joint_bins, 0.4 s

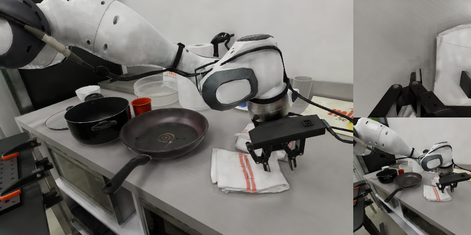R joints -28 80 -11 -42 9 137 -81, 709 -461 22, 18 -19 -97, -71 65 -26, 54. Camera 261 -674 408, 50 75 -44, 80 -59 -9

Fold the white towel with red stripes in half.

124 124 132 124 128 115 124 158
